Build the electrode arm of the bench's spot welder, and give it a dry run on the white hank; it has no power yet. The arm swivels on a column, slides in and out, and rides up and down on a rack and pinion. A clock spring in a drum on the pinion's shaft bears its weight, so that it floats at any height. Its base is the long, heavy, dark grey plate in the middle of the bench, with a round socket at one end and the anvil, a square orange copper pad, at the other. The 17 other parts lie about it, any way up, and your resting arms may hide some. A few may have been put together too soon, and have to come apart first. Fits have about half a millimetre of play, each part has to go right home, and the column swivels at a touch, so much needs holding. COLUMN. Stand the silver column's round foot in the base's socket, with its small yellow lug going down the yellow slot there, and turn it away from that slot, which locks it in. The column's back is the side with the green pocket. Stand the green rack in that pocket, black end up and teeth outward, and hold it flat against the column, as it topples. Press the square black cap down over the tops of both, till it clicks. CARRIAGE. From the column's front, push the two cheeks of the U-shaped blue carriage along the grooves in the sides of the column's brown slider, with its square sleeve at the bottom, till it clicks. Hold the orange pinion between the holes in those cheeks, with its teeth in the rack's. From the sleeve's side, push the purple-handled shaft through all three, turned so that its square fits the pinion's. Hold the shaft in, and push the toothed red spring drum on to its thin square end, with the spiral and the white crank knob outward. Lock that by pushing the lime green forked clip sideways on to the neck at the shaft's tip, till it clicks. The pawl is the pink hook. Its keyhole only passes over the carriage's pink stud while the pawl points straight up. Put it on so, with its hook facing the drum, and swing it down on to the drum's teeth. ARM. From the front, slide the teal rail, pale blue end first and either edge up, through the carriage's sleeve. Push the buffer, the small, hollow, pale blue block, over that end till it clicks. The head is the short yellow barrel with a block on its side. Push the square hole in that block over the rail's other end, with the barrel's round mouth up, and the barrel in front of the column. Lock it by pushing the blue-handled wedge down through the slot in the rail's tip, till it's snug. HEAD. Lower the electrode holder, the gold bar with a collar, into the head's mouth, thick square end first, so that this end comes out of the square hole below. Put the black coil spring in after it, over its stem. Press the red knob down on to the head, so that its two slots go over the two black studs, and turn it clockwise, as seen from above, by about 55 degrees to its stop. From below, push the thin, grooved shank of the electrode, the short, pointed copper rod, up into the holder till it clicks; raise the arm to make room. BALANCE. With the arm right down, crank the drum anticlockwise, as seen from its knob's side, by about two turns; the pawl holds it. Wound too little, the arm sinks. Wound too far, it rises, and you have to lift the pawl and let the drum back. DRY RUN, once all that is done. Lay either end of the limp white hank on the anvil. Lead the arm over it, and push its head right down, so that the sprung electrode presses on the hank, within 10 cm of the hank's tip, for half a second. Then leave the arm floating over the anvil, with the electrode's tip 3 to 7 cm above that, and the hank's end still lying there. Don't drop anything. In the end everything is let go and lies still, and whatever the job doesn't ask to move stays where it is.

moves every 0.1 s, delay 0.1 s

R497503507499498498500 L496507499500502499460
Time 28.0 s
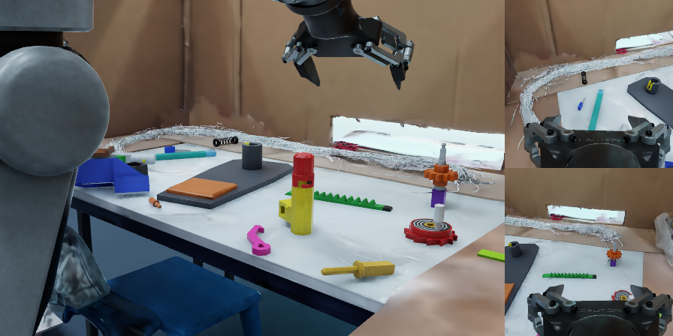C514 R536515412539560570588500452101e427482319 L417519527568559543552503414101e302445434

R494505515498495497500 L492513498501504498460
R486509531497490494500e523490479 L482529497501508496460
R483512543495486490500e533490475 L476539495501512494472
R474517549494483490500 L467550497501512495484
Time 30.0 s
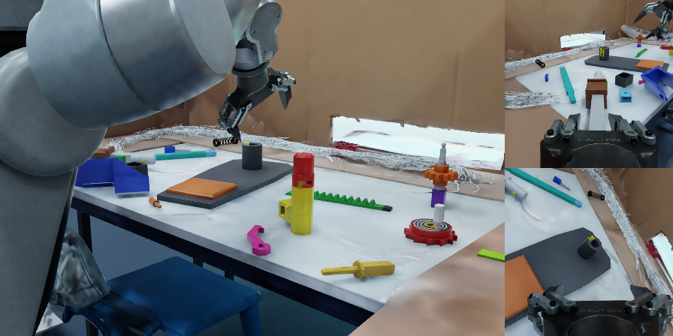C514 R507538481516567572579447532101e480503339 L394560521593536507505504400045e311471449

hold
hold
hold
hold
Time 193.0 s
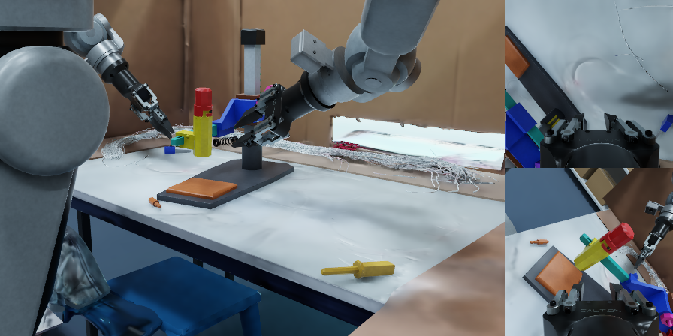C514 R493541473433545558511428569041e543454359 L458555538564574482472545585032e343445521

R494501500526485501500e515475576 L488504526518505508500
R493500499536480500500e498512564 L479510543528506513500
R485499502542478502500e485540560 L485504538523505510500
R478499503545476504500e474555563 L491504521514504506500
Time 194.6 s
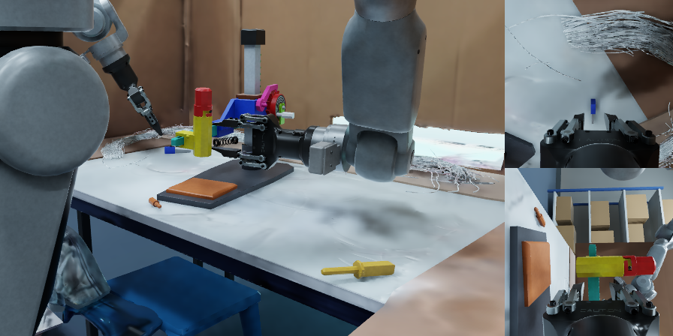C514 R483542477411499545502400501041e537468398 L449559559548587513477498597032e343442521

R476501510 L510521502
R476498510 L508522504
R483498508 L507519504
R488498505 L506517504
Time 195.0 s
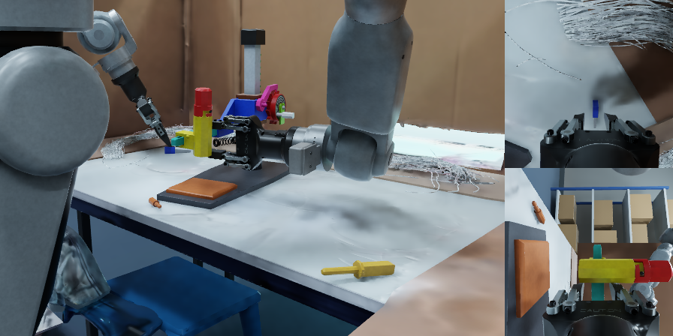C514 R475543481411499545501400500041e536469399 L455567560548587513478498598032e349446524

R494499502 L503512503
R497499501 L501508502
R498499501501500500460 L499504502500499501468
R499499501501500500460 L499502501500499501468
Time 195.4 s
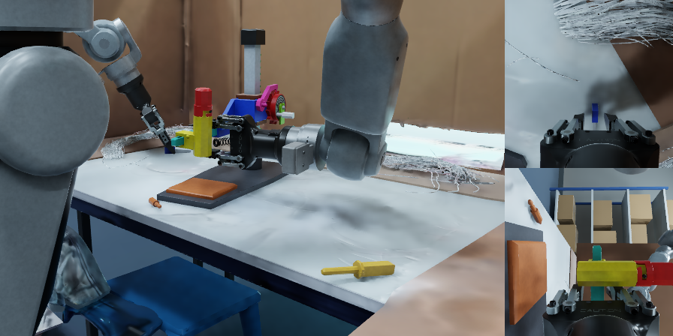C514 R474543481411499545501400500035e536469399 L456570561548587513478498597026e351449524

R499499501500500500471 L499501500500499500480
R499499501500500500481 L500500500500500500492
R499499500500500500481 L500500499499500500492
R499499500500500500481 L499500499499500500492
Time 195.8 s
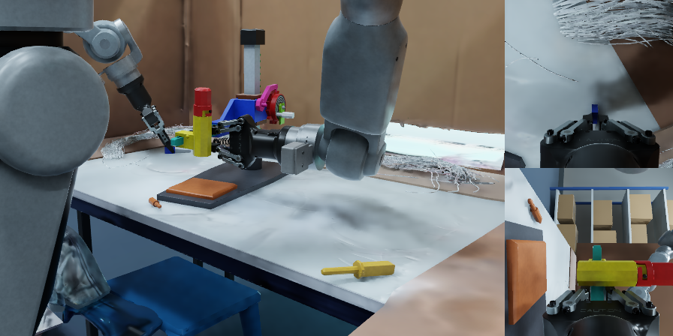C514 R474543481411499545501400500020e536469399 L456571561548587513477497597009e352449524

R498499502500502500490
R496499504500504500490
R492499509501508500490
R489499512501511501490
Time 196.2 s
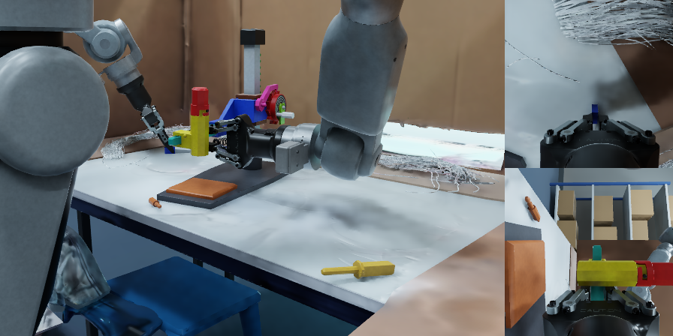C514 R472543483414500550500400499020e536469396 L456571561548587513477498597009e352449524

R488498514500512501490
R488499515500513500490
R488498515500513500490
R487498514500513501490
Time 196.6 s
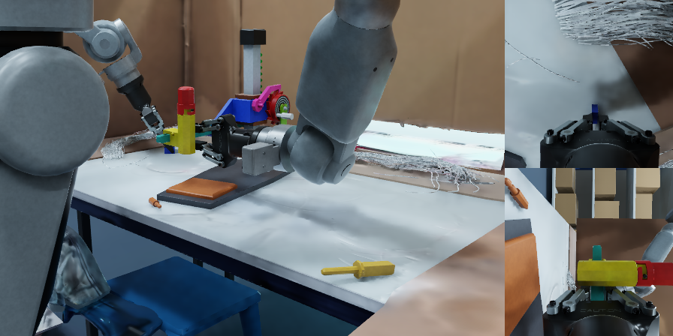C514 R467543490425500566500400499020e536471390 L456571561548587513477498597009e352449524

R488498515500513501490
R488498516500513501490
R489498516500512501490
R490498517500512501490
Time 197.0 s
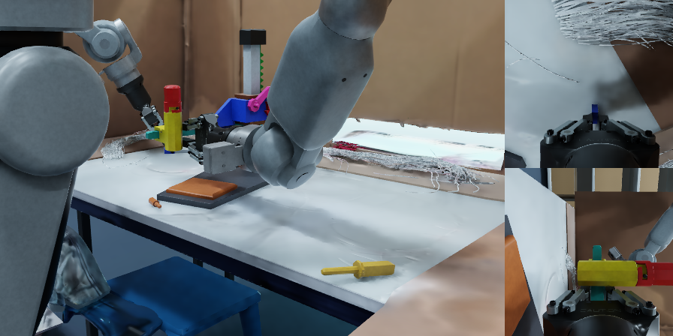C514 R464543496437500578500400499020e535475386 L456571561548587513477498597009e352449524

R491499518500513501490
R492498518501513501490e487518493
R493498517500512501490e487518494
R494498517500512501490
